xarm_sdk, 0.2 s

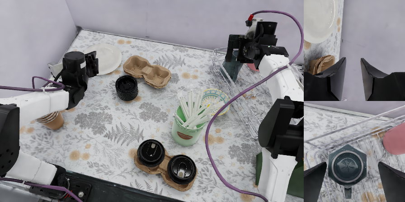R 635 -228 122, 77 15 -63, 19 -98 -1, 91. L 455 329 166, 86 37 -34, 31 16 94, 28. Camera -31 -23 750, 51 13 -85, 24 -97 0
right.set_servo_cartesian([634.9, -227.5, 121.7, -179.3, -51.3, 10.2])
right.set_gripper_position(843)
left.set_servo_cartesian([454.9, 328.6, 165.9, 110.2, 1.5, 113.8])
left.set_gripper_position(256)

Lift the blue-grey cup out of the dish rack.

right.set_servo_cartesian([640.3, -221.8, 113.3, -179.8, -51.7, 10.7])
right.set_gripper_position(850)
left.set_servo_cartesian([452.3, 331.0, 164.6, 112.1, 0.0, 114.9])
left.set_gripper_position(260)
